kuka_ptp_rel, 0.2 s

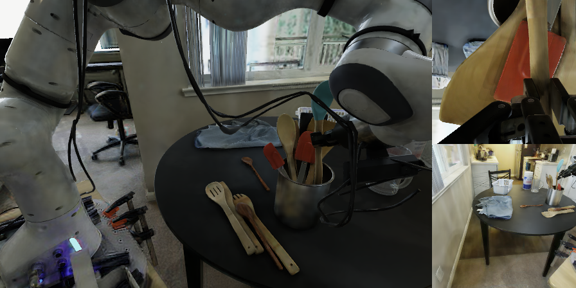R joints -20 36 -38 -91 68 85 -131, 554 -335 238, 43 67 -60, -85 53 -1, 16. Camera 12 -564 514, 58 67 -46, 75 -66 -2

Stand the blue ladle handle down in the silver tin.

PTP_REL {A1 -0.29, A2 0.92, A3 0.33, A4 -0.06, A5 0.37, A6 0.43, A7 -0.80}
GRIP(0.0)
